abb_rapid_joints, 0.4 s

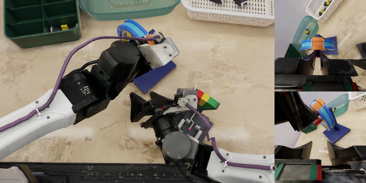R joints 70 83 23 55 52 36, 234 -10 151, 95 31 -7, 23 -82 -52, 60. L joints -50 87 64 -6 -17 25, 334 7 206, 76 -45 -47, -65 -58 -49, 14. Camera -2 -2 848, 33 1 -94, 1 -100 -1
T_ROB_R: MoveAbsJ [70.3,83.4,23.3,54.7,51.8,35.6], vmax, fine, tool0;
T_ROB_R: g_MoveTo 60.1;
T_ROB_L: MoveAbsJ [-50.1,86.6,64.4,-6.3,-17.2,24.8], vmax, fine, tool0;
T_ROB_L: g_MoveTo 14.3;

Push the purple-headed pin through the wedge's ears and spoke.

T_ROB_R: g_MoveTo 60.4;
T_ROB_L: MoveAbsJ [-50.0,87.3,64.9,-5.9,-17.2,24.9], vmax, fine, tool0;
T_ROB_L: g_MoveTo 40.0;
